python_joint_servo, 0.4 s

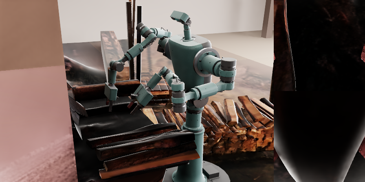R joints 25 130 63 50 -137 -50 10, 497 -119 38, 16 5 -99, 3 100 6, 75. L joints -10 76 8 -120 -45 91 -101, 437 146 124, 63 -9 -77, -13 -99 1, 86. Camera 961 1676 823, -32 -88 -34, -94 34 0
right.servo_j([0.441, 2.260, 1.106, 0.880, -2.386, -0.881, 0.177])
right.gripper.move(0.075)
left.servo_j([-0.170, 1.332, 0.136, -2.089, -0.791, 1.580, -1.760])
left.gripper.move(0.086)

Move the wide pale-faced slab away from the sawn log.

right.servo_j([0.478, 2.342, 1.160, 0.885, -2.345, -0.862, 0.221])
right.gripper.move(0.034)
